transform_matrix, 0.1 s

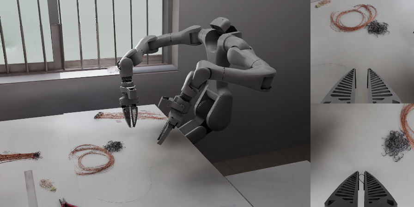R 537 38 58, -1 28 -96, 100 4 0, 15. L 476 327 89, 43 -17 -89, -37 -93 0, 33. Camera 987 1695 809, -31 -89 -34, -94 33 0
right matrix: -0.043 0.999 -0.008 0.537 0.960 0.044 0.276 0.038 0.276 0.005 -0.961 0.058; gripper: 0.015
left matrix: 0.823 -0.370 0.431 0.476 -0.328 -0.929 -0.170 0.327 0.463 -0.001 -0.886 0.089; gripper: 0.033

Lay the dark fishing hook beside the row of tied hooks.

right matrix: -0.003 1.000 0.012 0.564 0.966 0.000 0.258 -0.033 0.258 0.013 -0.966 0.070; gripper: 0.009
left matrix: 0.823 -0.369 0.432 0.476 -0.328 -0.929 -0.169 0.327 0.464 -0.002 -0.886 0.089; gripper: 0.034
